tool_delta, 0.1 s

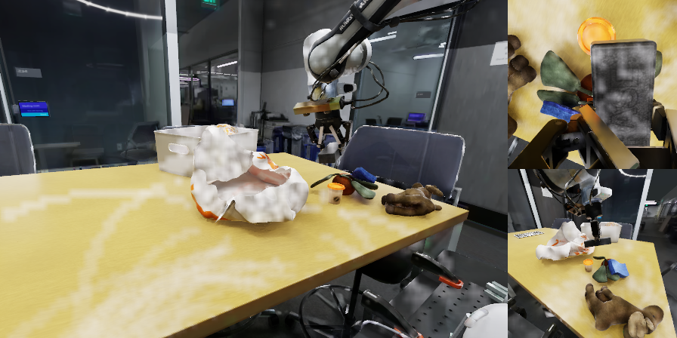R 256 149 786, 25 97 5, -79 18 59, 49. Camera 296, 1 26 96, 100 -4 0

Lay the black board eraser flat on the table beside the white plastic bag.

R500501499500500500460
